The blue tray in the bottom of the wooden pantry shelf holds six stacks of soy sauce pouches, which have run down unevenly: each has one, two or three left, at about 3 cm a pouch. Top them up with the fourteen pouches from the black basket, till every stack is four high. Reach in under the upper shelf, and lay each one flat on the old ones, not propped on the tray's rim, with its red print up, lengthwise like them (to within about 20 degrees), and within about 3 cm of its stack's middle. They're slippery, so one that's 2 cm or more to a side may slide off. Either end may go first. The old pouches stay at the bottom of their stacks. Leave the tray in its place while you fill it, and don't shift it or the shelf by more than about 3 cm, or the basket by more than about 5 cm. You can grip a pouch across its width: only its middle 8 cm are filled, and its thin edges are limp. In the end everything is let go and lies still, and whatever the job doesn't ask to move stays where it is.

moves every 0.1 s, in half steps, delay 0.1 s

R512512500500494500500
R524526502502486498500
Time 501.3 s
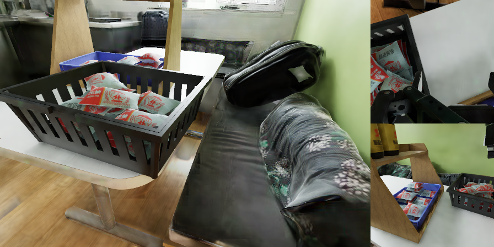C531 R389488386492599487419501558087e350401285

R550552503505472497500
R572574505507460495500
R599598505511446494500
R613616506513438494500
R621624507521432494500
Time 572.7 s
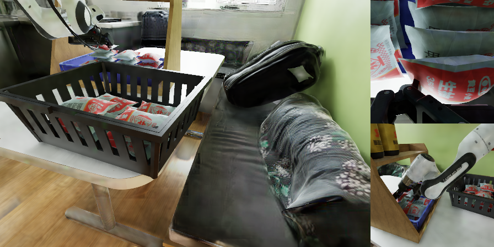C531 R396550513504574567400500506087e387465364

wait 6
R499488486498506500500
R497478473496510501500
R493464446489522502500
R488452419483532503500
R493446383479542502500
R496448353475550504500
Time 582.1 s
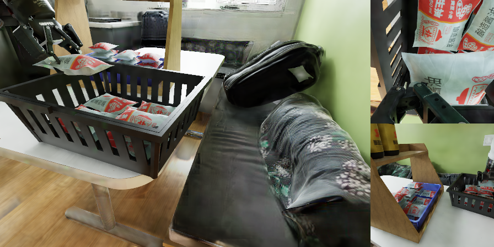C531 R434536368547588489519502598071e370402293

R504504501
R504504503
R504504503
R504504503
R504504503
R504504503
R504504503
R504502503
R505500505
R505498505
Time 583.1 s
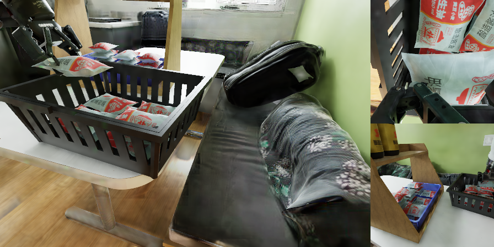C531 R434536367547588488519503598071e370402293

R503498505
R501500504
hold
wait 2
R498502520502494502490
R497502538503488505490
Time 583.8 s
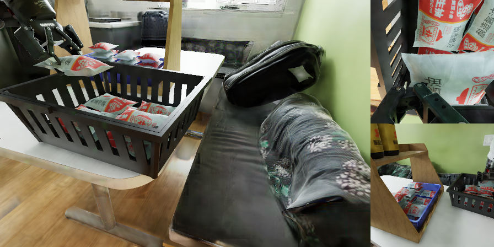C531 R434536368547587488519503598071e370402294

R495502574503472507490
R492504602501460508490
R488506636498446510490
R486508660496436511490
R486512678494428509490
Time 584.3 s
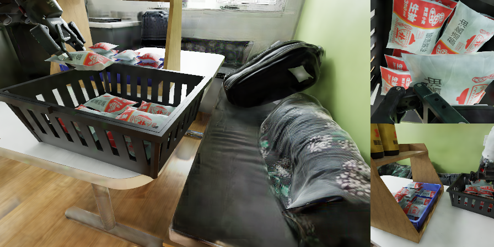C531 R432536383543590500499500600071e371403301

R491512685495426507490
R495514688496424501490
R496514690496424499490
R496514690499424494490
R499512689501424492490
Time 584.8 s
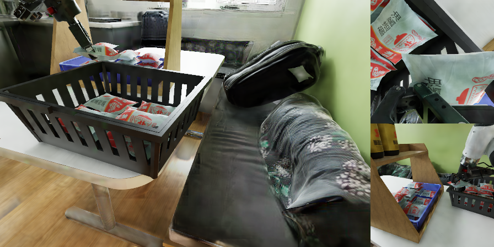C531 R428537416534592517455500589071e370408321

R505510688506426489490
R509508689508426489490
R511506691513426486490
R510506693517426487490
R510506695523426486490
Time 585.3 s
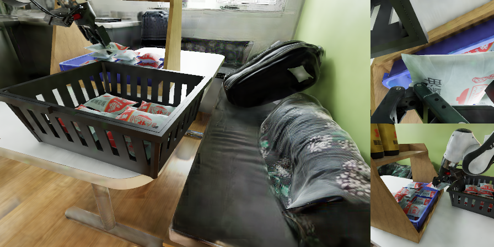C531 R424540449526590535420500560071e376420338

R511508697527426487490
R515512698528428489490
R519516699530432491490
R524518685528448493490
R526520671523462494490
